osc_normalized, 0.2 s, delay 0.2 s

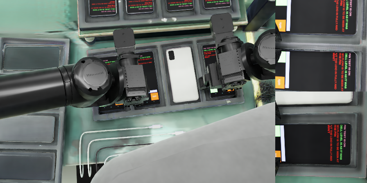R 324 -195 24, 2 -12 -99, 5 -99 12, 61. L 303 51 27, 1 0 -100, 6 -100 0, 11. Camera 150 46 929, 19 -1 -98, -8 -100 0

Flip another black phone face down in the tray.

[0.002, -0.010, -0.005, 0.000, 0.000, 0.000, -0.35, 0.000, 0.000, 0.000, 0.000, 0.000, 0.000, 1.00]
